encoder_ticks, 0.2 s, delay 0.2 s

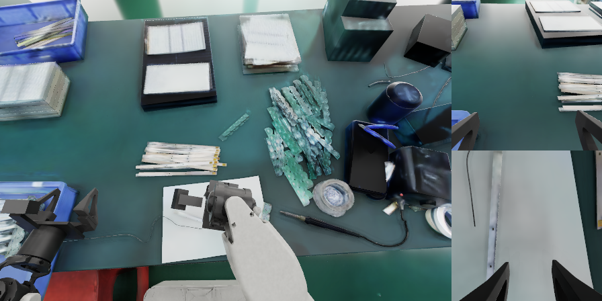R joints 1 -17 23 114 74 -37 94, 435 -89 66, 17 16 -97, 98 -15 14, 39. L joints -30 3 2 -125 5 25 1, 451 234 134, 94 -3 -35, -3 -100 3, 89. Camera 333 -113 624, 42 0 -91, 0 -100 0
2057,1856,2306,3349,2888,1626,3120,39,1704,2086,2067,626,2105,2334,2063,89

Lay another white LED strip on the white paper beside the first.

1980,1892,2347,3282,2890,1658,3109,40,1703,2087,2069,629,2106,2331,2065,89
